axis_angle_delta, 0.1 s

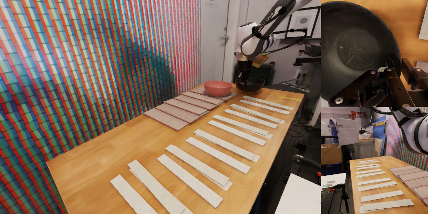R 580 -305 60, 0 -21 -98, -1 98 -21, 15. Camera 187 673 396, 71 -56 -43, -65 -76 -9

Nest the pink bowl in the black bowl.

position: 0.1 0.4 1.9; rotation: 0.30 0.74 -0.61 0.1; gripper: 5.5
